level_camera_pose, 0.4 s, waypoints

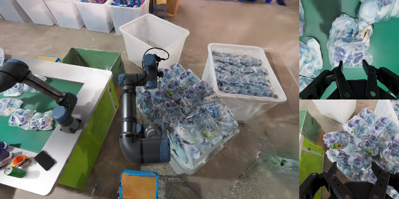R 32 815 819, 12 87 48, 97 1 -25, 88. L -1407 1120 802, -6 100 1, 12 2 -99, 55. Camera 1234, 0 81 59, 100 0 0
R508704455512587548597501475088 L148780451494600501512502401055

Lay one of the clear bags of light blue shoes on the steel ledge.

L152801454501600501513501401055
